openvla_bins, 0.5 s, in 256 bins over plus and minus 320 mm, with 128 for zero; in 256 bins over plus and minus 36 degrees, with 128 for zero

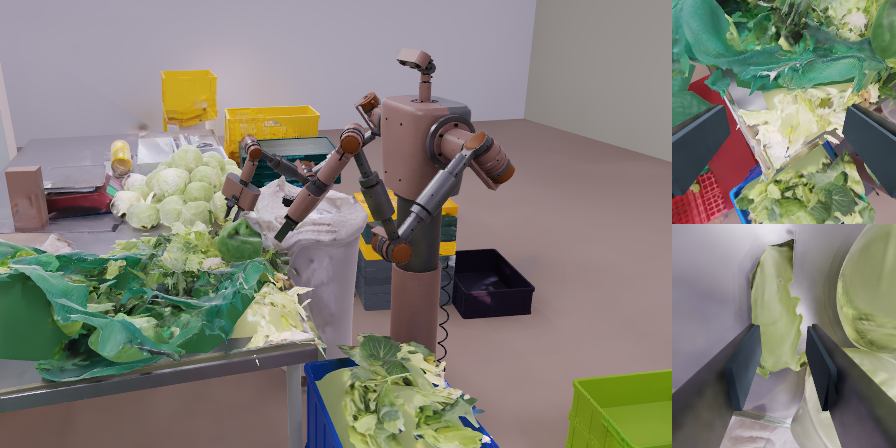R -400 -27 2265, -38 79 48, -82 -53 23, 30. L -128 18 1513, -56 71 42, 27 -32 91, 77. Camera 825, 0 -94 -34

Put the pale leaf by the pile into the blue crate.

129 128 121 127 126 128 229 128 128 128 128 128 128 253
